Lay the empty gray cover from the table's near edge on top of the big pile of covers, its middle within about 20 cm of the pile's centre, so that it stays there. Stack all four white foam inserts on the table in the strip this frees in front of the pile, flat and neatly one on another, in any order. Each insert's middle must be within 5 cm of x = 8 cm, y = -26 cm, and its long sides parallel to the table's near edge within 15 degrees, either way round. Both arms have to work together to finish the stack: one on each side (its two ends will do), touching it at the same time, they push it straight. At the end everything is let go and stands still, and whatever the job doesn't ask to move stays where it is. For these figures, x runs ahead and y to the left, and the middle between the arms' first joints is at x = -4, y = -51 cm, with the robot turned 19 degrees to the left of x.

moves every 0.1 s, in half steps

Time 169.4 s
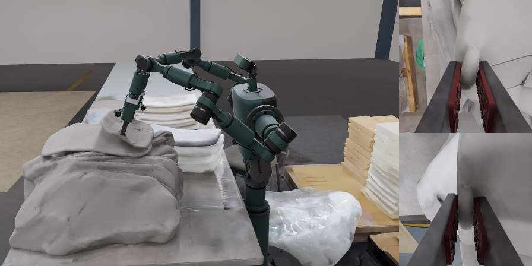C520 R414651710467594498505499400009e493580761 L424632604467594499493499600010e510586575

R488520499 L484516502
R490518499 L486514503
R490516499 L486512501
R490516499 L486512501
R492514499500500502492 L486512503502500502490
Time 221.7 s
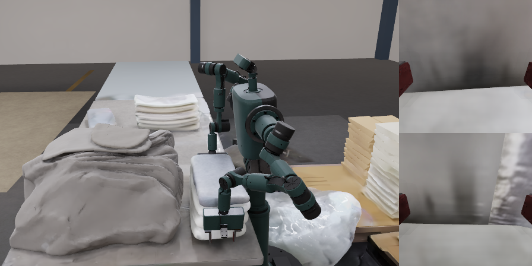C520 R517731694501598481600500505086e521588719 L521731569498598519400499492085e575643507

R497484514 L499482488
R499478514 L499478486
R499476514 L499476486
R499476514 L499476486
R499476514 L499476486
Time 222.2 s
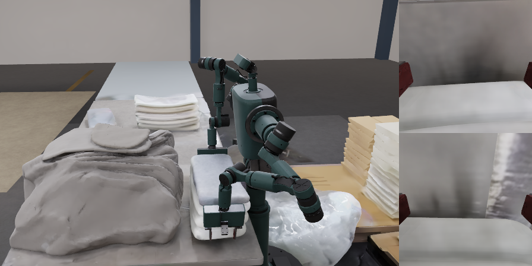C520 R517725698501598480600500505086e521583723 L522725565498598519400499492085e581645508

R496476516 L499478486
R496478516 L501478486
R499478512 L501478486
R499488506 L499488492
L498496498
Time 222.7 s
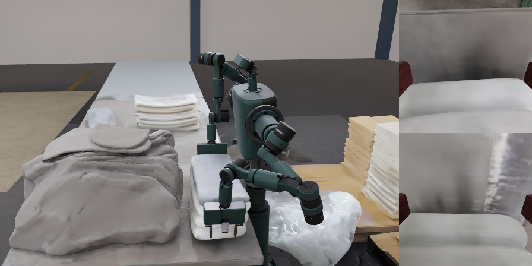C520 R517720701501598480600500505086e520578728 L522721562498598519400499492085e584648508

hold
hold
hold
hold
hold
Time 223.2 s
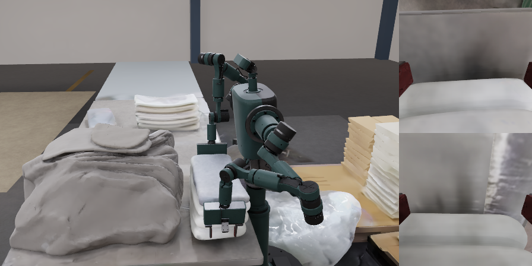C520 R517720701501598480600500505086e520578728 L522720562498598519400499492085e584648508

hold
hold
hold
hold
hold
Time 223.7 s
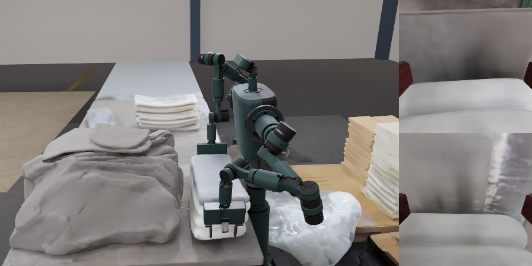C520 R517720701501598480600500505086e520578728 L522720562498598519400499492085e584648508

hold
hold
hold
hold
hold
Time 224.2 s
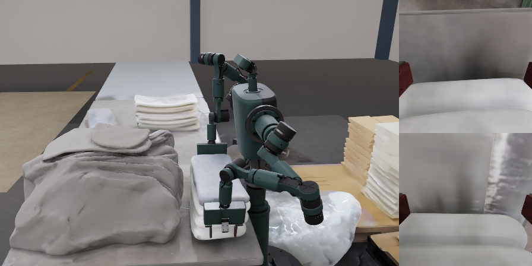C520 R517720701501598480600500505086e520578728 L522720562498598519400499492085e584648508

done
